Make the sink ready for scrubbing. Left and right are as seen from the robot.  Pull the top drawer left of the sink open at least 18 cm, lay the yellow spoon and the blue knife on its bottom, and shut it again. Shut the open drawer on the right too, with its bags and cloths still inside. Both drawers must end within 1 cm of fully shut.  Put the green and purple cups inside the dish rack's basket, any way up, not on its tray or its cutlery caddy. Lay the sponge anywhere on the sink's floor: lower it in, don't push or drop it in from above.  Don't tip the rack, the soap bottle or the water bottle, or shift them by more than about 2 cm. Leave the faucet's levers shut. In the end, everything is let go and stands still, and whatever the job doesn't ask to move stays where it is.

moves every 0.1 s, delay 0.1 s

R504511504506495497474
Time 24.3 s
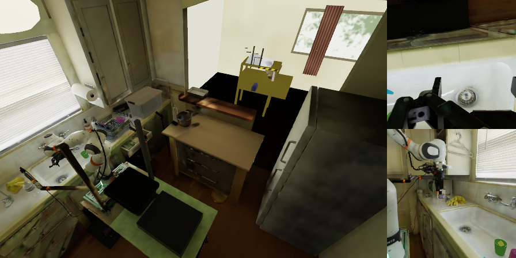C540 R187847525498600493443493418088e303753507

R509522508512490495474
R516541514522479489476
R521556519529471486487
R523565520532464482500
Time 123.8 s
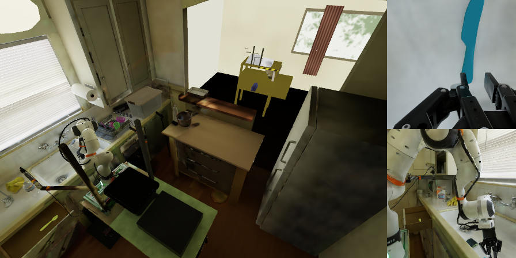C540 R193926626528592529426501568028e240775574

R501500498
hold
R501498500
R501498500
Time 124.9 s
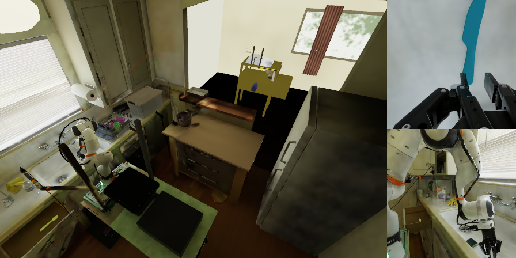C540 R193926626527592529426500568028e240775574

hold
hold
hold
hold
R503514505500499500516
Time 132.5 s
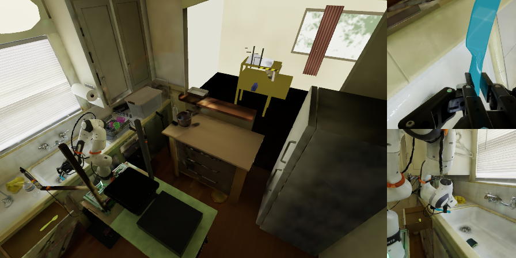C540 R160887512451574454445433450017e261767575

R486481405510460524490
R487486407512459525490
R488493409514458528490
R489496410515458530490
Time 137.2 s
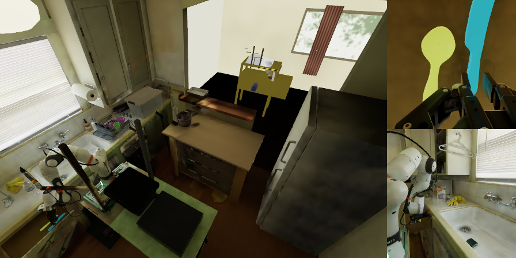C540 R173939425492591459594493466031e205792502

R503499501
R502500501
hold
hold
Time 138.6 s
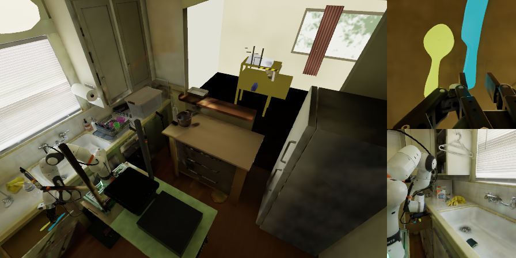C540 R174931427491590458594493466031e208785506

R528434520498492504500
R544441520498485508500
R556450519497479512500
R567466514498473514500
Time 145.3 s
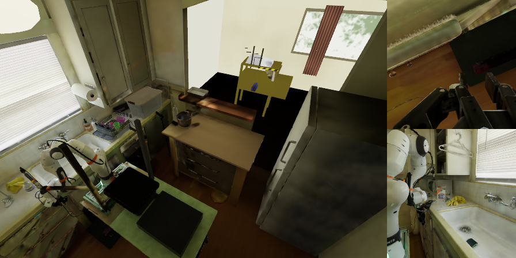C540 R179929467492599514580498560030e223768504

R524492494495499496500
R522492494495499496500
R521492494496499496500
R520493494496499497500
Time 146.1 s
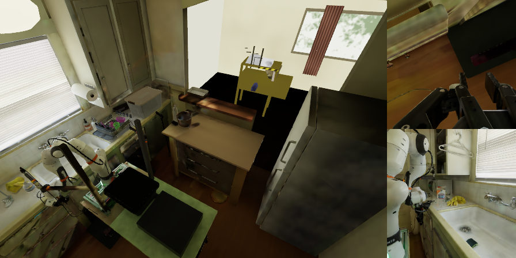C540 R185927466495599510580498560030e225766506

R502499500
hold
R498502499
R498502499
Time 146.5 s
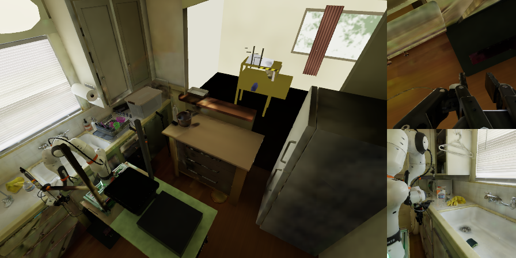C540 R186926466495599510580498560030e226765506

R498502499
R498502499
R498502498
R499502498
R499502498
R499502498
R499502499500500499540
R499502499500500499540
R499502499500500499540
R500502500500500500540
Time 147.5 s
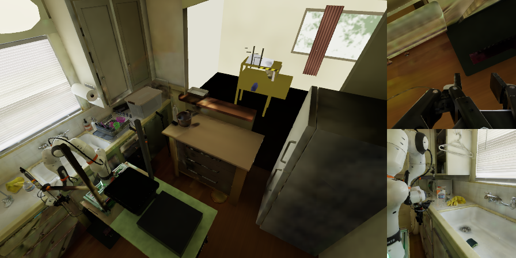C540 R185926466495599509580498560052e226765506

R500502501500500500536
R500501501500499500527
R499500501500499500517
R499500501500500500508
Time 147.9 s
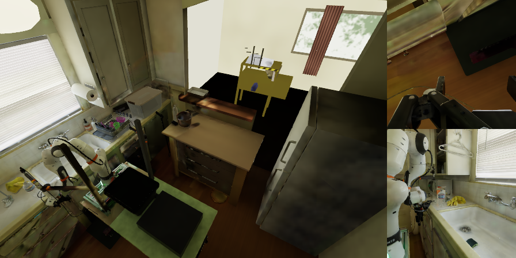C540 R185927466496599510580498560089e225766506

hold
hold
hold
hold
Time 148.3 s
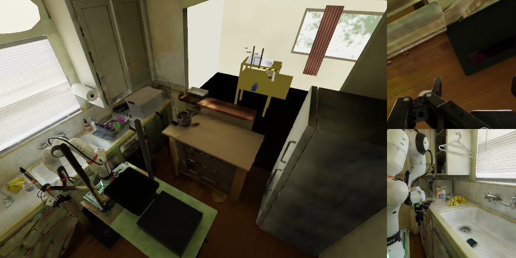C540 R185927466496599509580498560089e225766506

hold
hold
hold
hold
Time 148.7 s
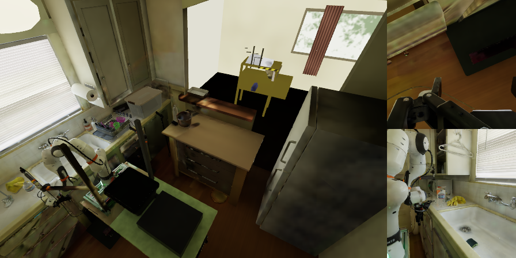C540 R185927466496599509580498560089e225766506

hold
hold
hold
hold
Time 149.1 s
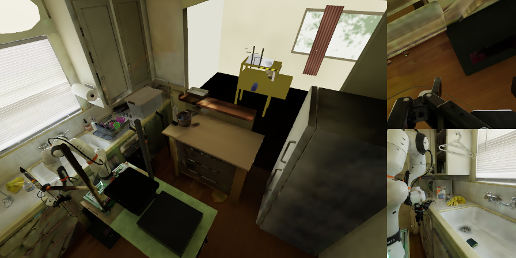C540 R185927466496599509580498560089e225766506

hold
hold
hold
hold
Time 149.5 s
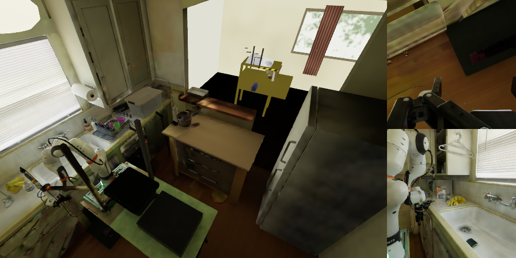C540 R185927466496599509580498560089e225766506

done
